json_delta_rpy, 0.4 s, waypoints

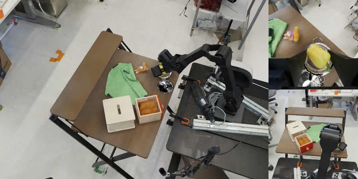R 433 -143 53, 46 -39 -80, -65 -76 -1, 57. Camera 214 801 1297, 21 -50 -84, -92 -39 0

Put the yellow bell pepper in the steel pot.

{"arm": {"position": {"x": 0.4, "y": -0.3, "z": -7.3}, "rotation": {"roll": 0.0, "pitch": -0.1, "yaw": 0.0}, "grip": 0.62}}
